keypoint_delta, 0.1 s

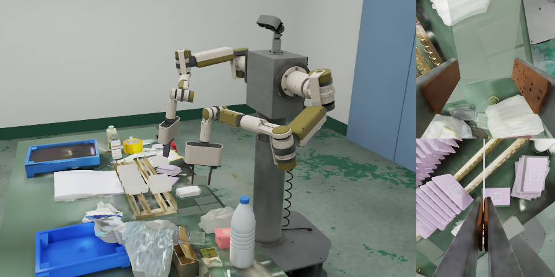R -196 720 1761, -15 98 10, 32 -4 95, 1. L -31 763 1566, -10 99 3, 100 10 2, 62. Camera 880, 0 34 94, 100 0 0

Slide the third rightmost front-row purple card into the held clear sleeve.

R467484514540504501546504487 L494491526477501487505495531
